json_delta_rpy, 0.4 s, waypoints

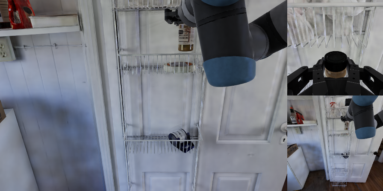R 577 296 390, 94 -26 -21, -26 -96 0, 41. Camera 34 546 398, 91 -20 -37, -23 -97 -3

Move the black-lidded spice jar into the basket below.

{"arm": {"position": {"x": -32.9, "y": 9.6, "z": 1.1}, "rotation": {"roll": 0.0, "pitch": -0.3, "yaw": 0.0}, "grip": 0.01}}
